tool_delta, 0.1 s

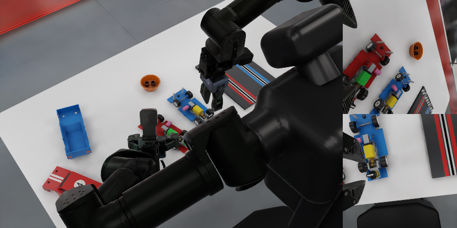R 119 1073 889, -2 100 3, 49 3 -87, 35. L -65 1088 786, 1 61 79, 100 -4 1, 96. Camera 1170, -1 78 62, 100 1 0

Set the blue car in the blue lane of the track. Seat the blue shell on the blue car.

R498495497501499509505 L510471504504497499500
